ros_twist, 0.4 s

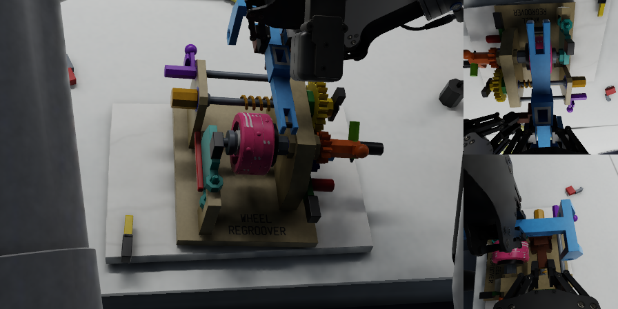R 516 -54 221, 1 76 -65, 100 -6 -5, 13. L 492 -5 249, 10 0 -99, 4 100 0, 18. Camera 2 203 750, 55 -23 -81, -12 -97 19

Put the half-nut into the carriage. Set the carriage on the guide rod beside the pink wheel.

right_twist: {linear: {x: 0.001, y: 0.039, z: 0.001}, angular: {x: 0.00, y: 0.00, z: 0.00}}
right_gripper: {position: 0.000}
left_twist: {linear: {x: -0.001, y: 0.002, z: -0.001}, angular: {x: 0.01, y: 0.00, z: 0.00}}
left_gripper: {position: 0.000}
